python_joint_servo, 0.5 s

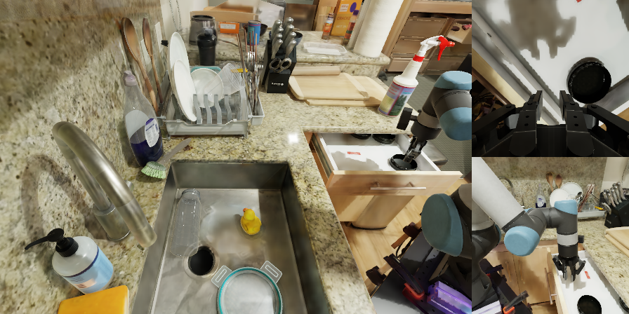R joints -234 -87 140 -149 -98 -73, 308 -254 156, -4 -17 -98, 32 -94 15, 23. Camera 212 617 678, 57 -46 -68, -60 -80 4
arm.servo_j([-4.085, -1.523, 2.439, -2.600, -1.704, -1.269])
arm.gripper.move(0.023)

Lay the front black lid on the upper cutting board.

arm.servo_j([-4.229, -1.326, 2.309, -2.547, -1.568, -1.253])
arm.gripper.move(0.028)
